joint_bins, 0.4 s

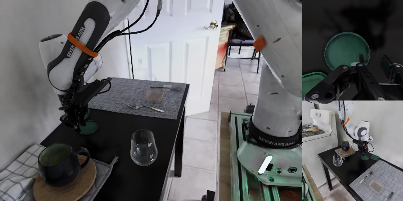R joints 0 36 2 -105 -3 142 4, 640 21 45, -2 0 -100, 0 100 0, 33. Camera 171 507 542, 28 -79 -54, -95 -30 -5

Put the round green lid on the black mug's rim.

128 132 128 129 128 131 128 95
